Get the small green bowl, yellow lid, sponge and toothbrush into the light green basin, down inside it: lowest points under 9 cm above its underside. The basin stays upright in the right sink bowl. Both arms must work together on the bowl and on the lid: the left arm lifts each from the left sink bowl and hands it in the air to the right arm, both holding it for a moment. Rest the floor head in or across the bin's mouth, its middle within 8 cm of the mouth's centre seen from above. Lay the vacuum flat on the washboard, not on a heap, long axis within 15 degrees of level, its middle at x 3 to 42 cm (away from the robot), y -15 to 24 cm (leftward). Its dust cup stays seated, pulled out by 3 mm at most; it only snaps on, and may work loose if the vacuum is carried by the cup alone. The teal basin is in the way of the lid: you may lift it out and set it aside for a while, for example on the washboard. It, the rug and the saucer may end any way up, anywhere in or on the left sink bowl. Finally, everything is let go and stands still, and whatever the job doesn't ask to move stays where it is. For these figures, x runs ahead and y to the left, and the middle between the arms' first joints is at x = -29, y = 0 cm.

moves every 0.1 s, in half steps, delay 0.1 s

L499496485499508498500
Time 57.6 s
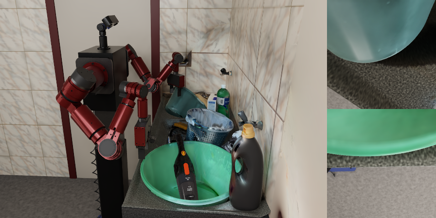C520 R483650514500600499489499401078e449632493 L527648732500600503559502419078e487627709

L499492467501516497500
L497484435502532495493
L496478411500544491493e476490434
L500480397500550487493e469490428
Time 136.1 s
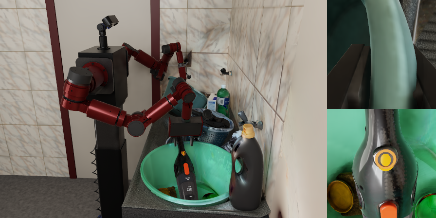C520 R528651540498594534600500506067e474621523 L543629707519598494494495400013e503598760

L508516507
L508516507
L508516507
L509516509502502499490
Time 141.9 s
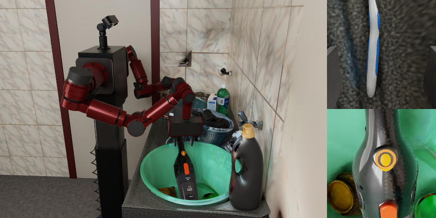C520 R528651540498594534600500506067e474621523 L512675634477591465404486526048e483631703

R499512512500498500500 L497516499499500498489
R499524521502494499500 L497534499499500498489
R497542535502492499500 L496550500500502500487
R495556545500490500500 L497560499500502500489
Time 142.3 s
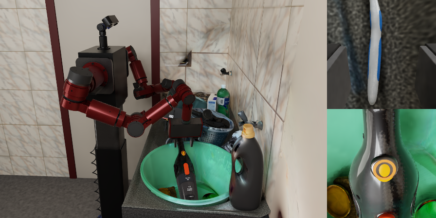C520 R529656544498594535600499509067e473624525 L512681633478591464404487527031e481633704

R495554538498492501500 L496554502
R495548527 L496542502
R495542518 L498522501
R496536513 L498506501
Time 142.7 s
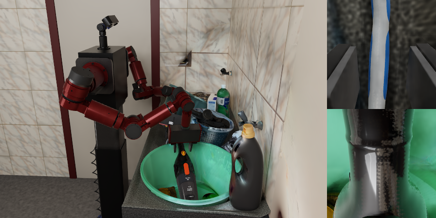C520 R528667551496594534599500512067e470628529 L511690633478591464405487527027e480635705

R496520506500498500460
R496506502500498500460
R500500500500500500460
R500500500500500500460
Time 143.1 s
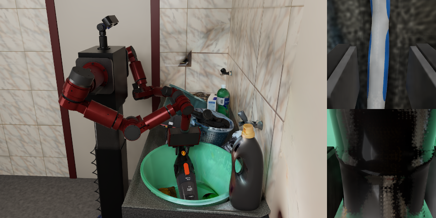C520 R527669552496594534599500513044e469629529 L511690633478591464405487527027e480635705

R500500500500500500460
R500500500500500500460
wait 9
L500502500
L500504500
L500504500
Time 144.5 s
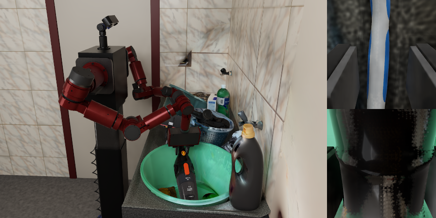C520 R527669552496594534599500513044e469629529 L511691633478591464405487527027e480635705

L500504500
L500504500
L500504500
L500504500
